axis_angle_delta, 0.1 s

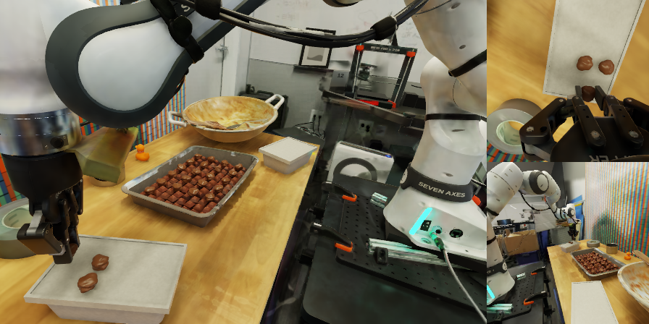R 527 491 103, -1 0 -100, -59 81 0, 23. Camera 194 665 417, 34 -83 -44, -90 -42 11

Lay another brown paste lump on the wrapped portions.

position: 0.9 -9.0 0.8; rotation: 0.30 -0.81 0.51 0.6; gripper: 2.3
